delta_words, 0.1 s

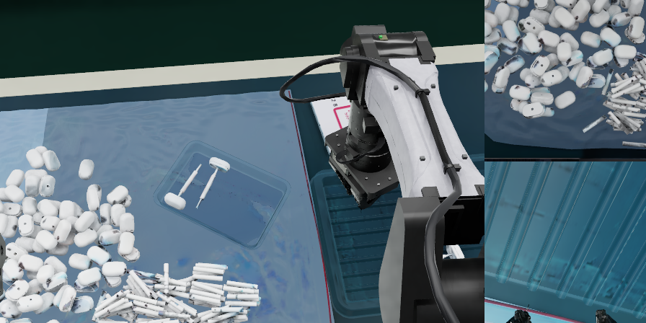R 160 724 376, 5 99 -12, 47 -13 -87, 27. L -260 493 196, -4 90 44, 100 0 9, 94. Camera 805, 0 86 51, 100 0 0

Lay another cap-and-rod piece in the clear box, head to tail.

R right 31 up 20 near 15 cw 2 tipleft 1 open 1 L right 0
